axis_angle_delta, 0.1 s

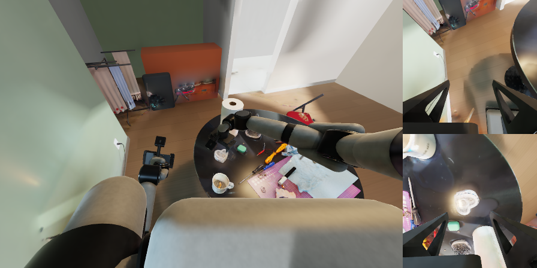R 518 -36 107, 1 0 -100, 66 75 1, 85. L 457 269 105, 76 14 -64, 0 -98 -21, 89. Base. Camera 62 61 668, 70 1 -72, 1 -100 -1

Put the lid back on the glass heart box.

right position: -0.3 0.0 -0.1; rotation: -0.36 0.92 0.17 0.6; gripper: 8.6
left position: 0.0 0.0 0.0; rotation: -0.03 -0.90 -0.43 0.1
base: 0.0 0.0 0.0
